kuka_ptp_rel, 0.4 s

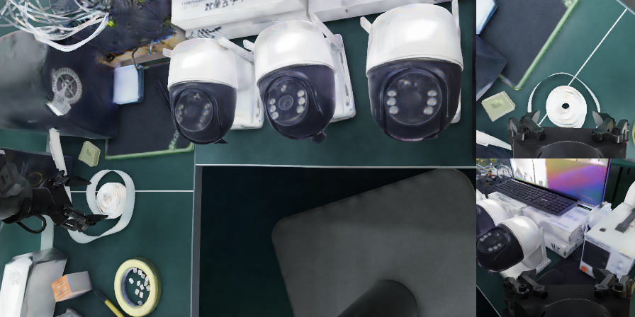R joints 83 -74 -87 116 3 -29 -78, 292 -448 190, 74 31 -60, 38 -92 -1, 89. L joints 33 -32 10 -94 27 41 82, 402 373 56, 0 0 -100, -95 -32 0, 86. Camera 209 -290 693, 22 44 -87, -27 -83 -49

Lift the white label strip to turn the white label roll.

L: PTP_REL {A1 -1.22, A2 0.50, A3 2.38, A4 0.89, A5 -2.81, A6 0.90, A7 -2.63}
L: GRIP(86.6)
